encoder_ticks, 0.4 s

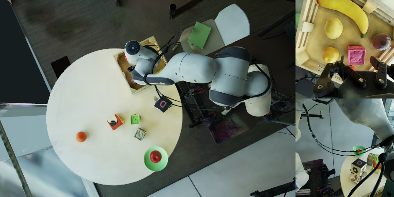R joints -25 32 -18 -108 15 138 9, 473 -427 70, 0 0 -100, 86 51 0, 78. Camera 526 -136 1250, -2 -6 -100, -91 42 0
1766,2415,1838,814,2215,3624,2153,78

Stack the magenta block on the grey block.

1762,2426,1842,816,2219,3633,2149,79
